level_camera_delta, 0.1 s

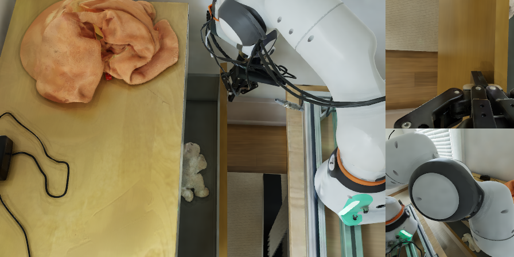R 124 1320 831, -32 89 -32, -94 -33 2, 0. Camera 1033, 0 88 48, 100 0 0

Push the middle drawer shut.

R456512501505503519501
